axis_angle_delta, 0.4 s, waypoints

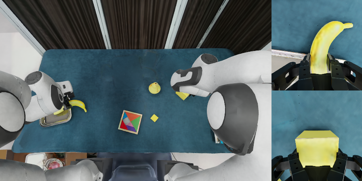R 477 -304 49, 0 0 -100, -74 -68 0, 62. L 374 401 47, 1 0 -100, -89 -46 -1, 31. Camera 104 -12 877, 40 1 -92, 3 -100 0

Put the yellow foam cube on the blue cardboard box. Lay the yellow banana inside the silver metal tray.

right position: -0.3 0.0 4.5; rotation: -0.36 0.92 0.13 0.4; gripper: 2.2
left position: -0.4 -0.1 3.4; rotation: 0.45 0.88 -0.14 0.3; gripper: 0.0
